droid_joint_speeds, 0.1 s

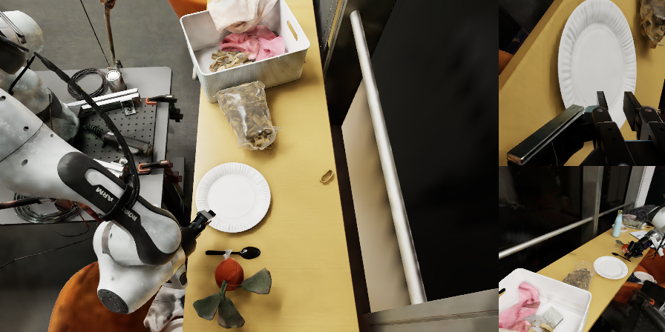R joints -60 43 13 -103 47 116 -37, 503 -303 86, 41 68 -61, 51 39 77, 23. Camera 618 -590 956, 0 46 -89, 100 0 0

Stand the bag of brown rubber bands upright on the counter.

[0.37, -0.03, -0.12, 0.10, -0.21, -0.05, 0.96, 0.75]
